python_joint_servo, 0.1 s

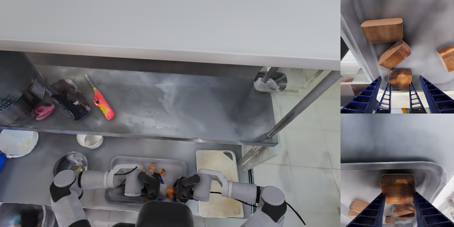R joints -65 -63 75 -127 -72 54 79, 257 -56 21, 0 34 -94, -100 0 0, 50. L joints -61 52 -62 -126 69 70 -85, 257 7 46, 0 -35 -94, 100 0 0, 76. Camera 79 -28 1237, 47 2 -88, 6 -100 2
right.servo_j([-1.135, -1.104, 1.301, -2.208, -1.253, 0.950, 1.374])
right.gripper.move(0.050)
left.servo_j([-1.056, 0.900, -1.082, -2.205, 1.209, 1.222, -1.491])
left.gripper.move(0.076)

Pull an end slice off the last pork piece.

right.servo_j([-1.121, -1.101, 1.287, -2.207, -1.252, 0.957, 1.371])
right.gripper.move(0.047)
left.gripper.move(0.077)
